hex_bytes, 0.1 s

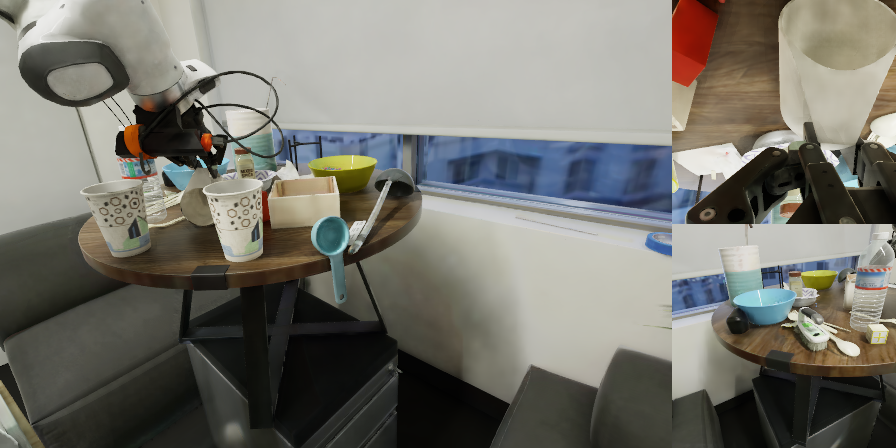R -269 148 684, 1 81 59, -100 0 2, 23. Camera 246, -2 37 93, 100 5 0

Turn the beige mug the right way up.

7B37FB7988058277F9FF3
